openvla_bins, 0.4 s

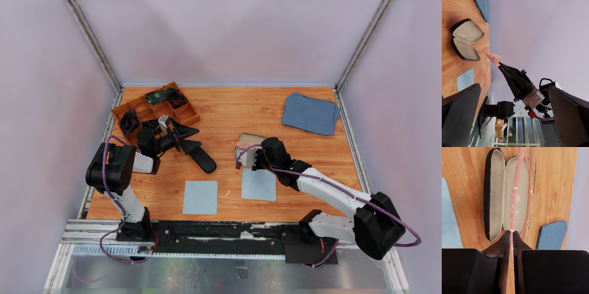R 158 20 954, -37 -26 89, 8 -97 -25, 5. L -95 -39 948, 86 -44 25, -2 -53 -85, 88. Camera 952, -2 -51 -86

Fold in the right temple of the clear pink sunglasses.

129 135 134 136 135 120 0 128 128 128 128 128 128 254
